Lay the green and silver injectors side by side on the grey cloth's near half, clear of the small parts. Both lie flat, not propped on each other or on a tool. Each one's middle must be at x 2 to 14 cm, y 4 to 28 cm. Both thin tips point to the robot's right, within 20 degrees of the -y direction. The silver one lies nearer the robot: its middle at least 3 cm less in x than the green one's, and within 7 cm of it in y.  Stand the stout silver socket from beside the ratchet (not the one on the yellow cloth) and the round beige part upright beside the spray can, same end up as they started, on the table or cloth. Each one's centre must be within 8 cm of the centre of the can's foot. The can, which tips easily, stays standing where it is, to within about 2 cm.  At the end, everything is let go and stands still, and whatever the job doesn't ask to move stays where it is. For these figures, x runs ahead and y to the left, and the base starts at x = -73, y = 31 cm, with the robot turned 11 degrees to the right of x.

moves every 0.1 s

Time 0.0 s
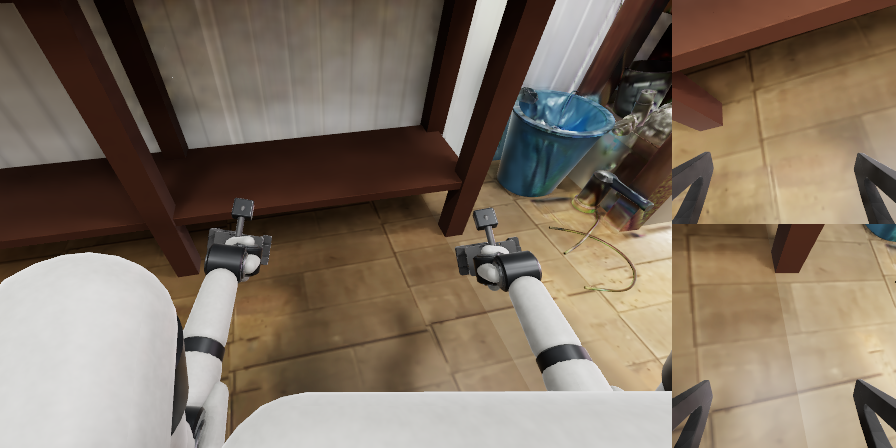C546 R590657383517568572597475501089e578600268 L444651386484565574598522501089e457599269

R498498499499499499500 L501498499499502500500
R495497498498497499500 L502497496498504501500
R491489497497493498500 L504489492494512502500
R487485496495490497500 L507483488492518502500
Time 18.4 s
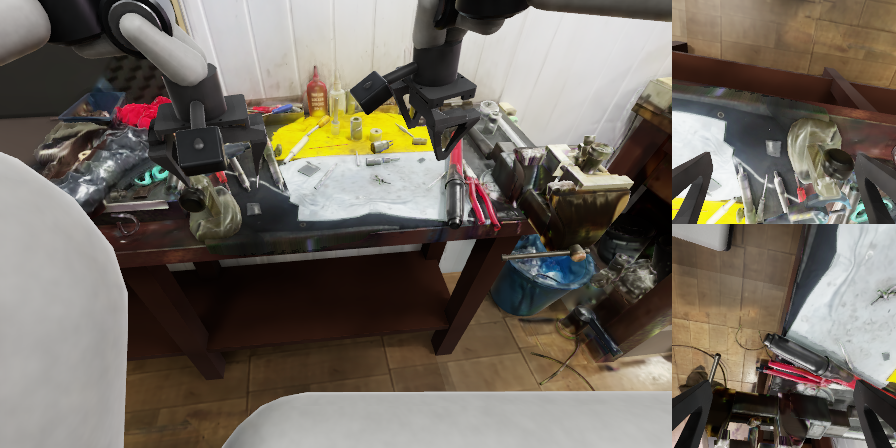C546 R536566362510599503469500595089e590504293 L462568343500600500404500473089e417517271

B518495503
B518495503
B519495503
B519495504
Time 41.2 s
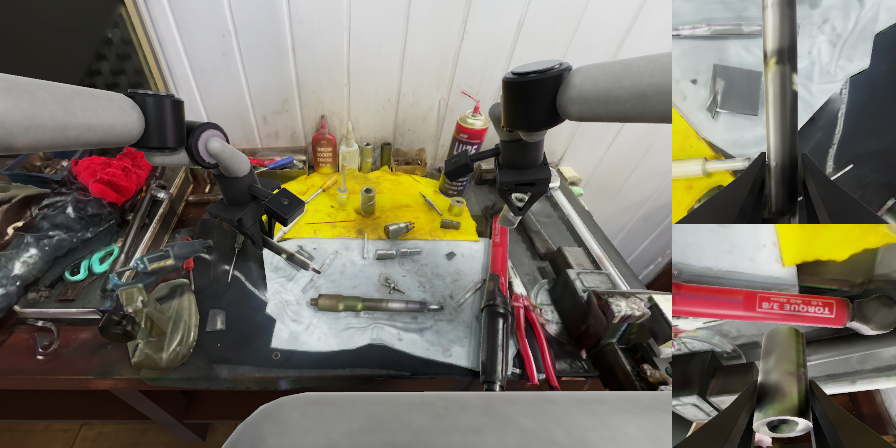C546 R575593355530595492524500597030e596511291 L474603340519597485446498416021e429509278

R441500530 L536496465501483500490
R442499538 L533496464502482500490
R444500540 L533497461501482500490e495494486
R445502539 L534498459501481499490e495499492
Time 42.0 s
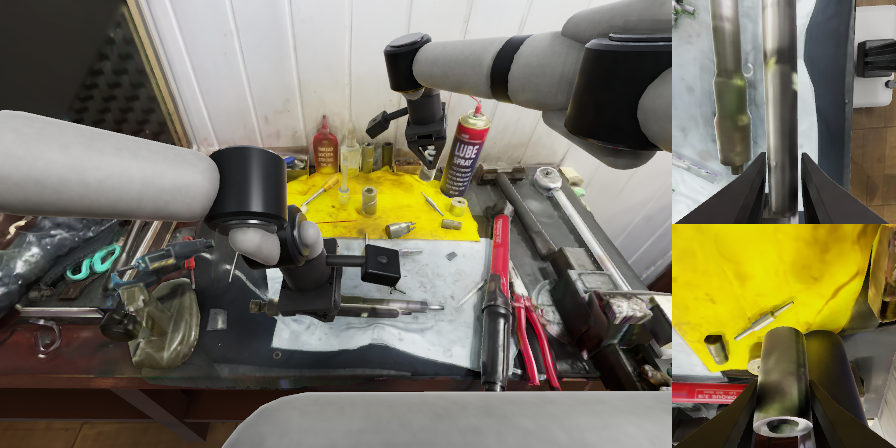C546 R549594390529595494525498597030e556523310 L500604309523597500497501400021e428508275

R504522531 L516517482500493499490
R503537512496499500490e493545512 L510524489
R504546499495500501490e502540508 L504524495e506511513
R505540495496501501490e500526503 L502520499e507507511
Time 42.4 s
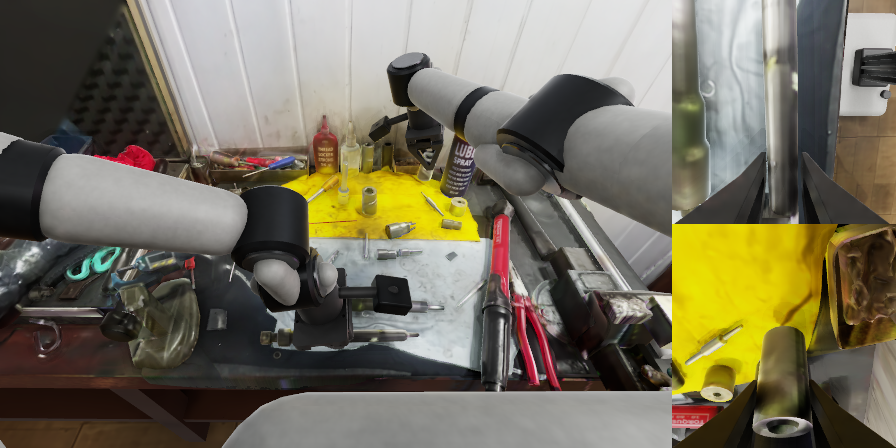C546 R552604397529595493525500597030e550535314 L503612305522597500501500400021e430514281

R502522497 L503511501
R496511500 L504507502
R494506501 L503507499
R498504501e495498500 L503506500
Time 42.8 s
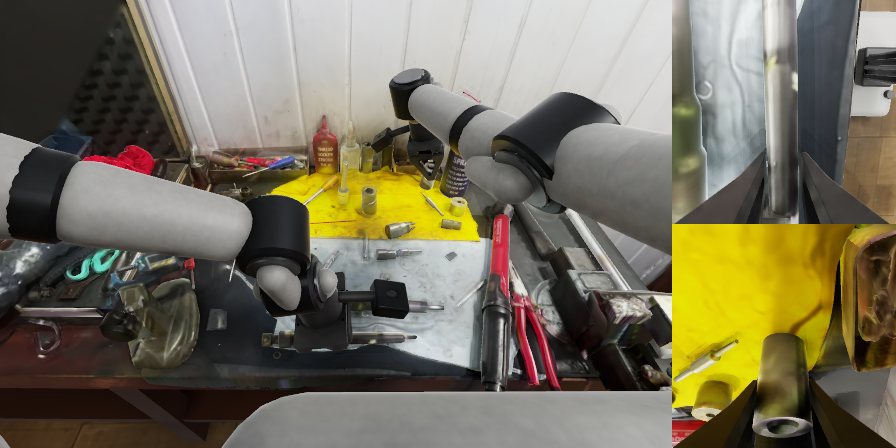C546 R553608397529595492525500597030e550538314 L503615305522597500501500400021e430515283

R498503500e494496500 L503503499
R497502499 L503501499
R497502499 L503501499
R497502499 L502501499
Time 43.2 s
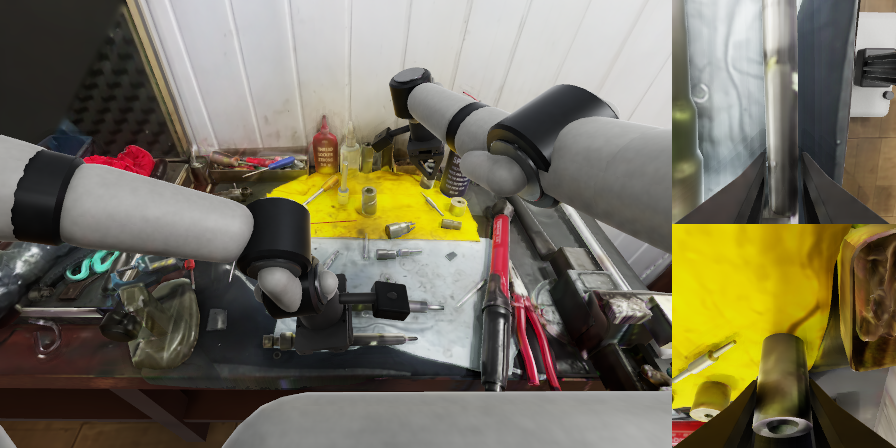C546 R553608397529595493525500597030e548537314 L503615305523597500501500400021e431516283

R497502499 L502501499
R497502500 L502501500
hold
hold
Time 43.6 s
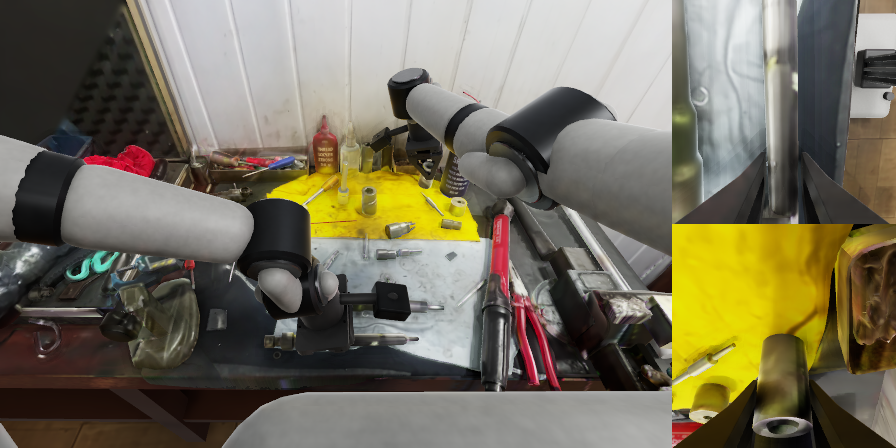C546 R552608397529595493524499597030e548537314 L504615305523597500501500400021e431516283

R501501498
hold
R500500499500500500514 L500499501500500500514
R500499499500500500514 L500498501500500500514
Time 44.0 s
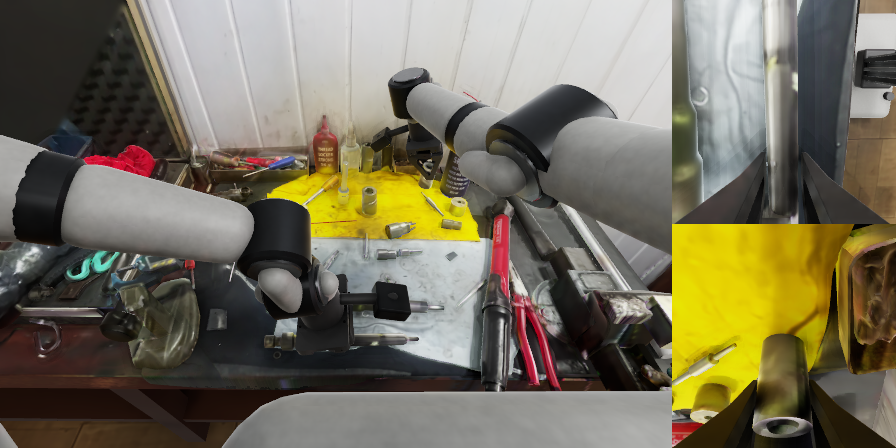C546 R552608397529595493525499597030e548537314 L504615305523597500501500400022e431516283

R500499499500500500513 L500498500500500500512
R500497502
R496488503 L500490499
R494480503 L500481499
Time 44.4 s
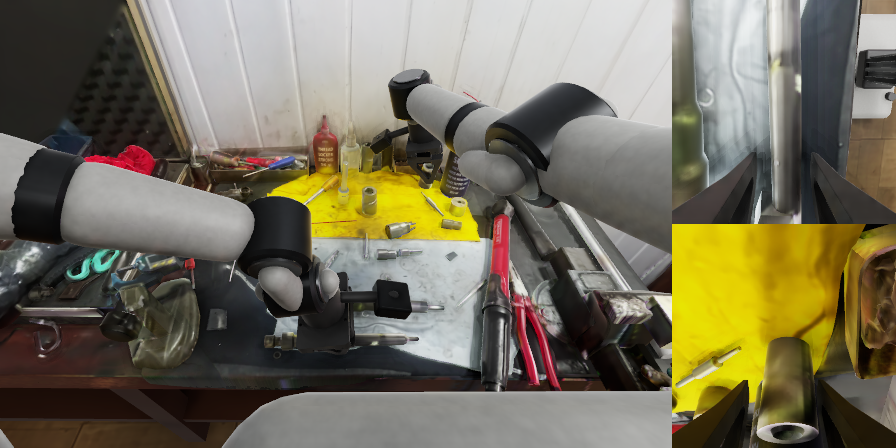C546 R552608396528596492525500597042e548536314 L504614306524597501500501400033e431514282

R488464505 L500463500
R483455505 L497453497
R485459505 L496457499
R487466505 L495467498e502470478
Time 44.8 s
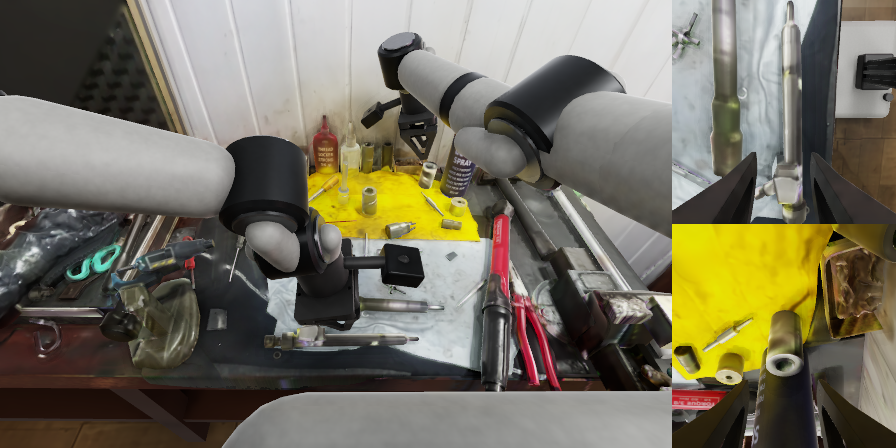C546 R546593398529595493524500597042e546531314 L505598307524597502500502400033e430505275

R493479502 L496479496e505476484
R495487500 L498485498
R497494499 L498493497
R498498499 L498498495
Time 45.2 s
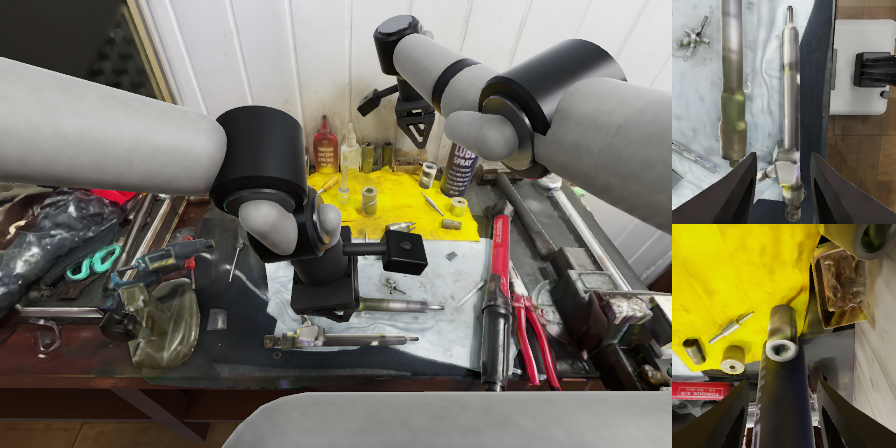C546 R545589399529596494524499597042e543528313 L504593307523597502500502400033e431500272

R499498499 L498499496
L499499496
L499499496
L498499496
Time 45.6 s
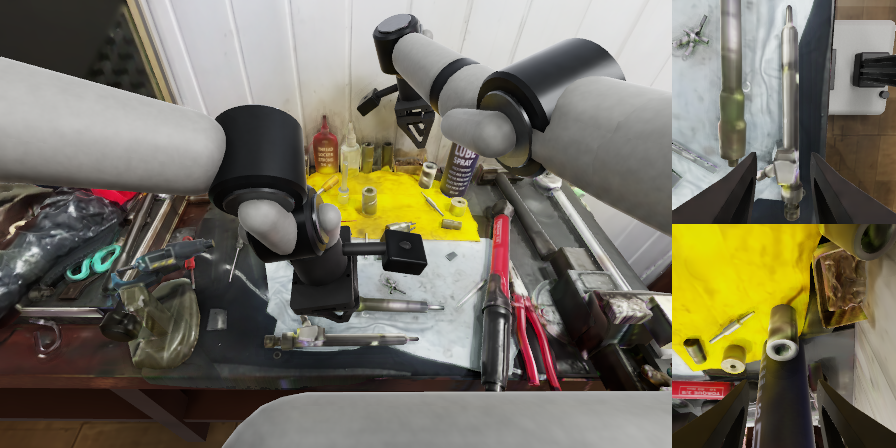C546 R545589399529596493525499597042e543528313 L504593307523597502500502400033e431500271

L498499497
L499499498
L500500498
hold
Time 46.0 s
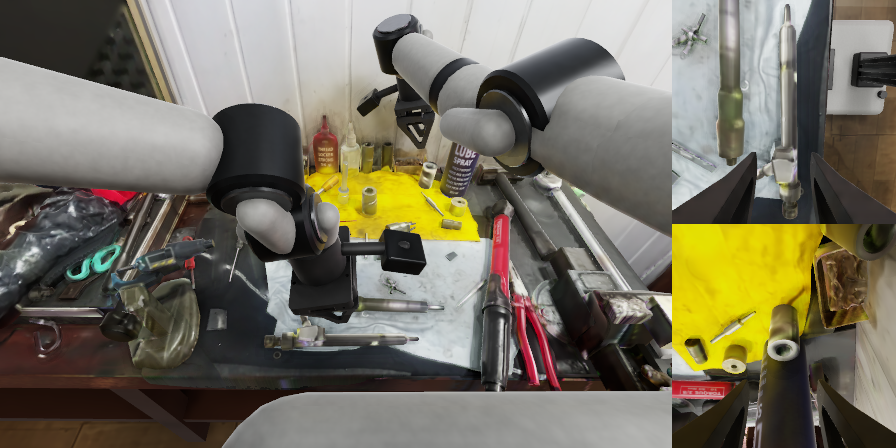C546 R545589398529596493525499597042e543528313 L504593306524597501501501400033e431499271

hold
hold
hold
hold
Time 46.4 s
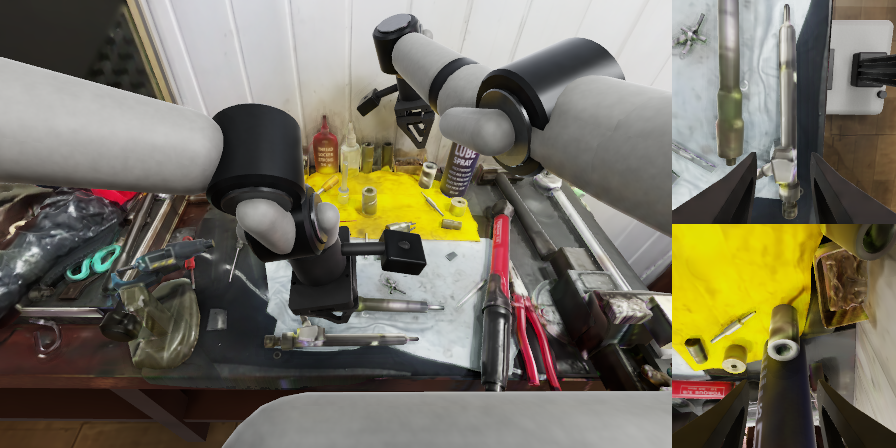C546 R545589398529595493525499597042e543528313 L504593306524597501501501400033e431499271

hold
hold
hold
hold
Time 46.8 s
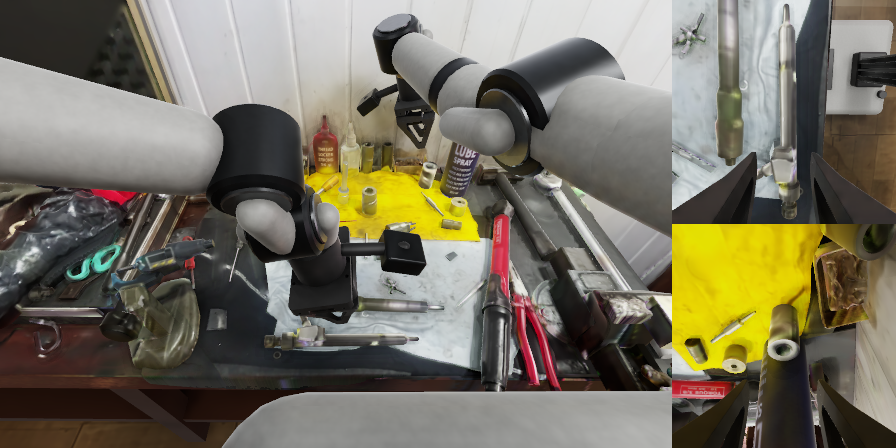C546 R545589398529595493525499597042e543528313 L504593306523597501501501400033e431499271

hold
hold
hold
hold
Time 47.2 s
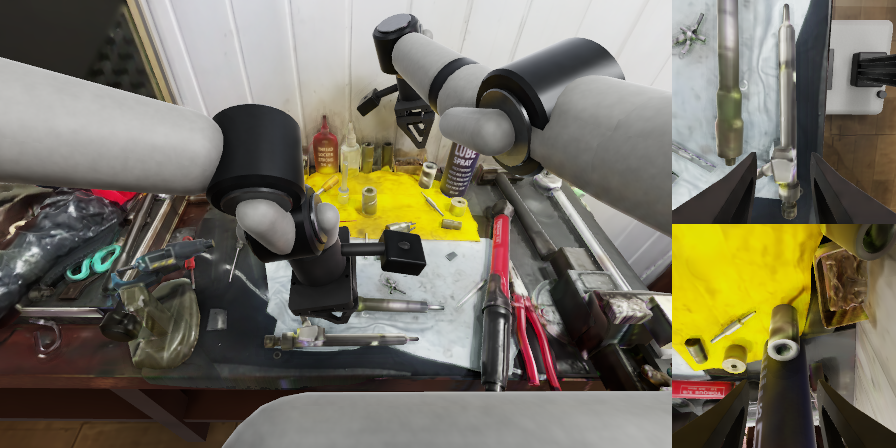C546 R545589398529595493525500597042e543528313 L504593306523597501501501400033e431499271

done
